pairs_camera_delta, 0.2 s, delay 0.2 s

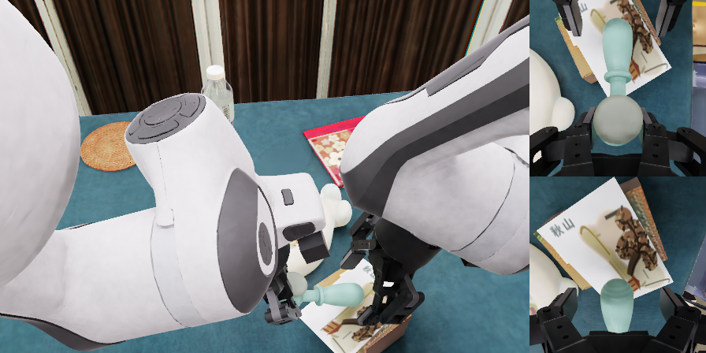R 124 151 609, -35 69 63, 15 71 -69, 75. L 29 155 591, 33 62 72, 16 71 -68, 35. Camera 665, -2 -69 -72

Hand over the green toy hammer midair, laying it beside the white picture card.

R: position x=-4 y=+5 z=+6 rotation rx=+0.0 ry=-0.1 rz=+0.0 grip=+1 | L: position x=+0 y=+0 z=+0 grip=-35
